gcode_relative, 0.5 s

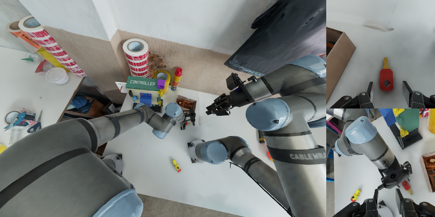R 203 -281 327, -3 55 -84, 76 -53 -37, 33. L 218 -234 44, -5 -43 -90, -100 9 1, 53. Camera 69 6 762, 37 -13 -92, -15 -99 7

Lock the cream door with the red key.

T1 G91 G1 X0.0 Y0.0 Z0.0 A0.0 B0.0 C0.0 S33.2
T2 G91 G1 X-0.7 Y-7.7 Z-15.4 A0.0 B0.0 C0.0 S54.1
